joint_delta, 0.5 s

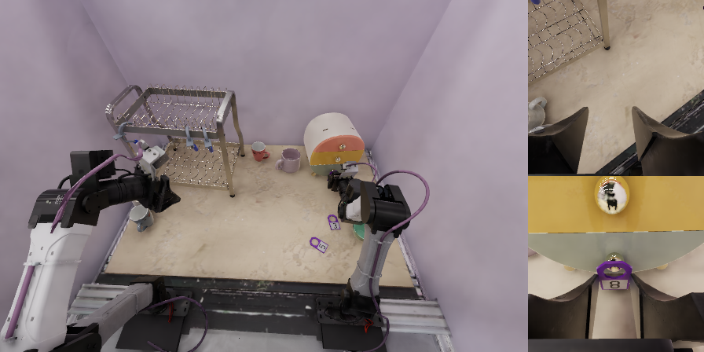R joints -9 126 49 71 -15 0, 525 -338 58, 99 11 -10, 11 -99 -2, 39. L joints 4 57 76 -62 31 25, 238 244 307, 66 -47 -58, -58 -81 1, 55. Camera -91 -47 801, 63 4 -78, 4 -100 -1

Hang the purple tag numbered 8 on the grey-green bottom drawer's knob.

R504511527487505500489 L500500500501500500499
